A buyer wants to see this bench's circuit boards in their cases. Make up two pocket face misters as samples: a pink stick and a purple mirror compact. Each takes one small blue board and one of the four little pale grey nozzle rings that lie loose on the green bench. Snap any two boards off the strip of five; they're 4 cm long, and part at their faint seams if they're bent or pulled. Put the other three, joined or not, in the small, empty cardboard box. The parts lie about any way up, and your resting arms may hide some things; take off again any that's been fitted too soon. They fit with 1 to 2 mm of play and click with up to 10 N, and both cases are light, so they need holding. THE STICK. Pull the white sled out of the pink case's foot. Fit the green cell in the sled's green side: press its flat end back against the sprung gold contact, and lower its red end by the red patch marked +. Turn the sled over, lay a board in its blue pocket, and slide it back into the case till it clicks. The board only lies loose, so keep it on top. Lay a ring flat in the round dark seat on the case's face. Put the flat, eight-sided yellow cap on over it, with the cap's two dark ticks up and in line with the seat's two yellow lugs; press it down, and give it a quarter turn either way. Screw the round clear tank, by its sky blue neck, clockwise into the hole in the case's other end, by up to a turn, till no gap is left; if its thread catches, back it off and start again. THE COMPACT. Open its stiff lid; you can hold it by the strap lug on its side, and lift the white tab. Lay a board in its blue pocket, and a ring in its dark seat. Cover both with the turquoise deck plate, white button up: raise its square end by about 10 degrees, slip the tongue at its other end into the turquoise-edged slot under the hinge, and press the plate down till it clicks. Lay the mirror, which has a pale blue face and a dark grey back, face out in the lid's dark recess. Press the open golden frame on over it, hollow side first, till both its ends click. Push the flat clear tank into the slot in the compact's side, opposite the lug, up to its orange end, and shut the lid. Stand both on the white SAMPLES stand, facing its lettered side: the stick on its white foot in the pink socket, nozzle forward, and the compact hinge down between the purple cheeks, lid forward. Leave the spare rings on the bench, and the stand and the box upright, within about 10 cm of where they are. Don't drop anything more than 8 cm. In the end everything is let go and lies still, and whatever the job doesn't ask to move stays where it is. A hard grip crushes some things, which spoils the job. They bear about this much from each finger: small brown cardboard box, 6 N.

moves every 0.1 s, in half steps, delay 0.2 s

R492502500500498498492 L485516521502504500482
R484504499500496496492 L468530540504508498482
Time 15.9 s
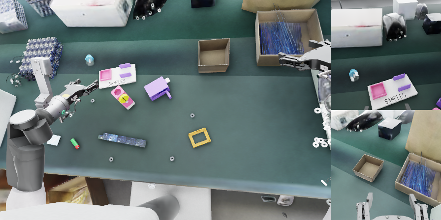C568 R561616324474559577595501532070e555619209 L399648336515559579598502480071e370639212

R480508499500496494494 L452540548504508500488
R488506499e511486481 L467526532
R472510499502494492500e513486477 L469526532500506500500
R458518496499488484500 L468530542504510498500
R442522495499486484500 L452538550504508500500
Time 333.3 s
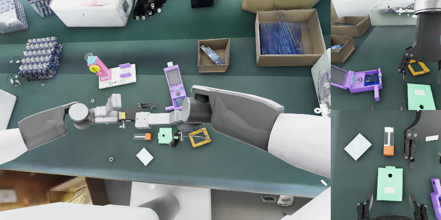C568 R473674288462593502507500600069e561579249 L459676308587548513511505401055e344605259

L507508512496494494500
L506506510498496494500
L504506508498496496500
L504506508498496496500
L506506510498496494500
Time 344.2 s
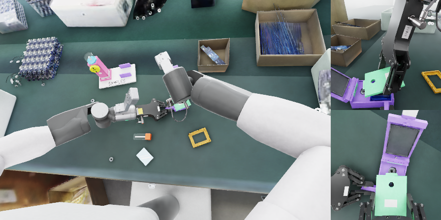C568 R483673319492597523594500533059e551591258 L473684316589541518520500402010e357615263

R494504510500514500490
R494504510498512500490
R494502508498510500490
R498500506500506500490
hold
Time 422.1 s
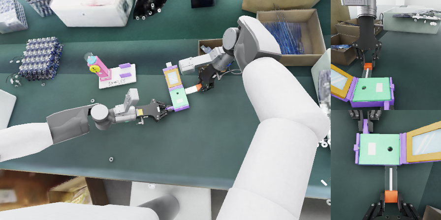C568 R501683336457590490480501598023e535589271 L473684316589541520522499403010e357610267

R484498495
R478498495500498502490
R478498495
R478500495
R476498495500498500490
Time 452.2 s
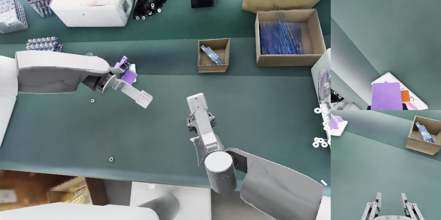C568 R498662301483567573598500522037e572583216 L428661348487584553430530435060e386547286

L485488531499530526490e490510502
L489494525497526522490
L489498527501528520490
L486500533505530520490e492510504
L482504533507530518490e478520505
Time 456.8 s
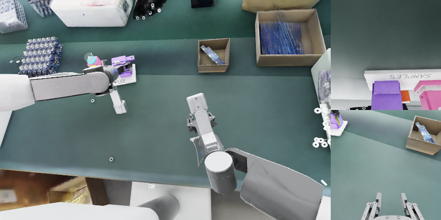C568 R498662301483566573598500522037e572583216 L421672364493573568401499490060e370574286

L500502500498502500514
L500502500498500500512
L500500498500500500509
hold
hold
hold
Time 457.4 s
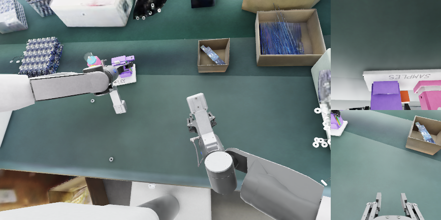C568 R498662301483566573598500522037e572583216 L421673364492574567401499490070e370574286

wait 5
L502494494
L501486488
L503470476
L504458466
L508444458
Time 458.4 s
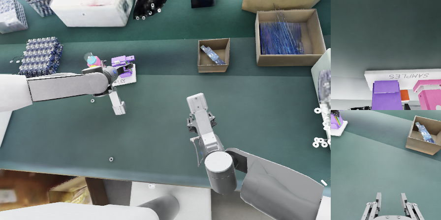C568 R498662301483566573598500522037e572583216 L421671362493574567400499490070e369572286

L508434454
L510422449
L509414447
L508432462
L507452476
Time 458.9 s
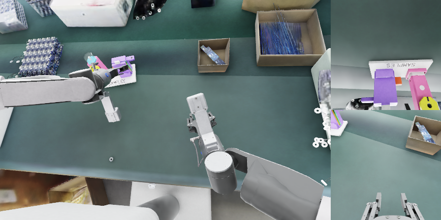C568 R498662301483566573598500522037e572583216 L422653349492574567401498490070e362562283

L501478488
L502492498
hold
hold
hold
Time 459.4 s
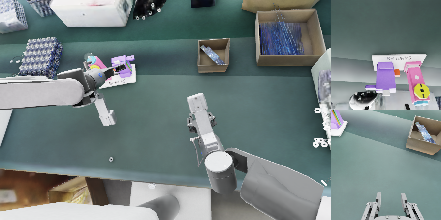C568 R498662301483566573598500522037e572583216 L423647346493574567400499490070e360558281

hold
hold
hold
hold
hold
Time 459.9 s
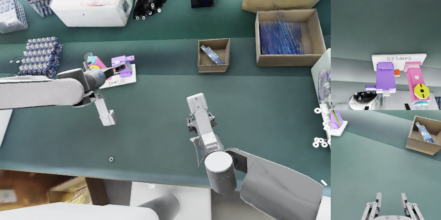C568 R498662301483566573598500522037e572583216 L423647346493574567400499490070e360558281

hold
hold
hold
hold
hold
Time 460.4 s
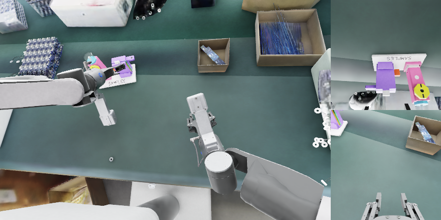C568 R498662301483566573598500522037e572583216 L423647346493574567400499490070e360558281

done
